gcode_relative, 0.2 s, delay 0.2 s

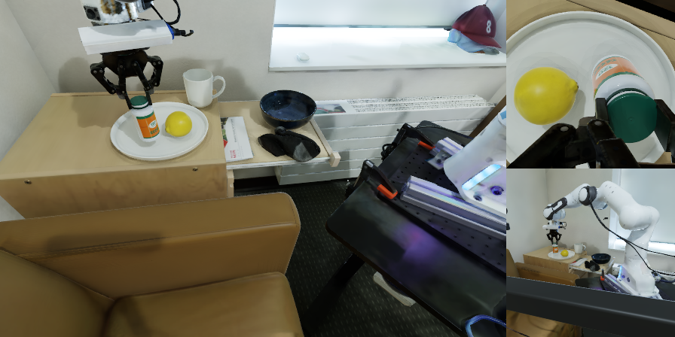R 629 461 184, -1 1 -100, 29 96 1, 39. Camera 103 629 498, 47 -50 -72, -69 -72 5

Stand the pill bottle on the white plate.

G91 G1 X0.0 Y-0.3 Z0.2 A0.0 B0.0 C0.0 S0.5
